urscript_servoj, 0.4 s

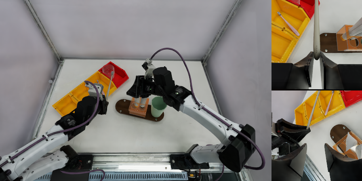R joints 39 78 67 -16 -17 32, 279 2 260, 48 76 -44, 49 -65 -58, 45. L joints -39 53 34 -8 -18 -18, 267 142 171, 85 -30 -43, -27 -95 13, 12. Camera -115 3 862, 55 -3 -83, -1 -100 3
servoj([0.6794, 1.3694, 1.1759, -0.2878, -0.3009, 0.5521]) # right
rq_move(129) # right
servoj([-0.6860, 0.9280, 0.5858, -0.1374, -0.3124, -0.3076]) # left
rq_move(220) # left

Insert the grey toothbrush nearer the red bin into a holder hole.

servoj([0.7032, 1.4046, 1.0215, 0.1667, -0.3912, 0.7750]) # right
rq_move(127) # right
servoj([-0.6999, 0.6094, 0.3703, 0.0305, -0.0867, -0.0380]) # left
rq_move(255) # left
